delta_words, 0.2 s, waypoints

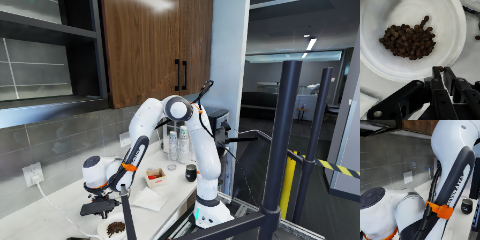R -380 686 715, -3 98 19, -96 2 -28, 8. Camera 771, 0 25 97, 100 0 0

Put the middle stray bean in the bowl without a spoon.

R right 37 down 11 near 17 tipnear 7 ccw 6 tipright 2 close 8
